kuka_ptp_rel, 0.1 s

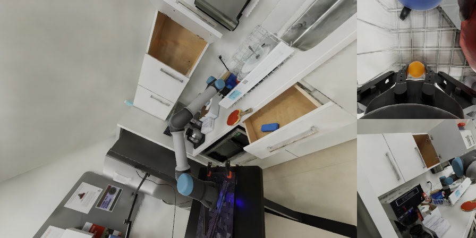R joints -199 -34 56 -109 -85 -30, 811 -118 32, -2 10 -99, 18 -98 -11, 37. Camera -50 -759 571, 51 85 -16, 31 -36 -88

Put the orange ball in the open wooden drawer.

PTP_REL {A1 -0.03, A2 -0.59, A3 -0.48, A4 1.05, A5 -0.11, A6 -0.02}
GRIP(37.2)
